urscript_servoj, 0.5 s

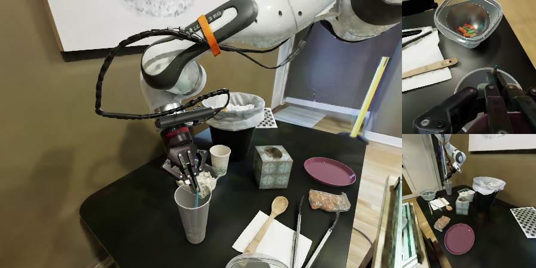R joints 12 48 18 -77 14 91 38, 485 354 207, -65 18 -74, 27 96 0, 6. Camera 209 603 553, 63 -63 -46, -72 -69 -3
servoj([0.2120, 0.8432, 0.3100, -1.3368, 0.2498, 1.5876, 0.6678])
rq_move(238)

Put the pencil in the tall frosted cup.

servoj([0.2314, 0.9255, 0.2980, -1.2993, 0.2246, 1.6302, 0.6484])
rq_move(254)
